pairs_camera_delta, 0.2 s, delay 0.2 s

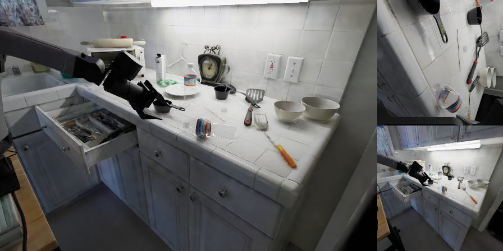R -84 -46 691, 60 27 76, 60 -77 -20, 51. Camera 388, 0 -88 -47

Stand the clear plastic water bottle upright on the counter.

position x=+2 y=+8 z=+4 rotation rx=-0.1 ry=-0.8 rz=+0.7 grip=-1
